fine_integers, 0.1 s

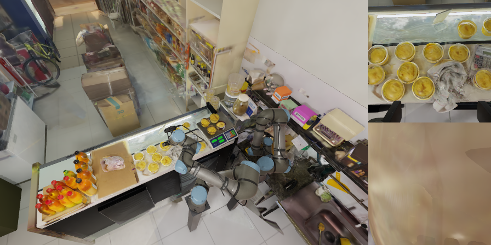R 327 -643 -86, 47 -41 -78, -80 -57 -19, 7. L 373 364 425, 48 1 -88, 1 -100 -1, 88. Camera -321 567 1529, 58 -26 -77, -41 -91 0
32670,-64320,-8648,24872,-13887,9766,704,37312,36378,42454,-30347,-87,-7745,8758

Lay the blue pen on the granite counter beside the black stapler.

31801,-63147,-7608,24663,-17185,8700,0,37313,36379,42456,-30347,-87,-7745,8760
